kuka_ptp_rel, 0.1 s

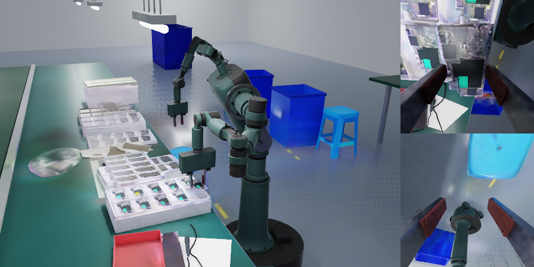R joints 74 25 77 108 105 -28 -113, 414 -614 43, -2 8 -100, -80 -60 -4, 55. L joints -34 26 5 -142 -91 87 -5, 433 400 121, 0 -2 -100, -95 -31 0, 49. Base. Head 11 62. Camera 640 1836 871, -14 -93 -34, -99 15 0

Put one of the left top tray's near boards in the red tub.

R: GRIP(53.5)
L: PTP_REL {A1 -1.05, A2 0.10, A3 -0.67, A4 0.10, A5 -1.57, A6 0.65, A7 0.00}
L: GRIP(7.2)
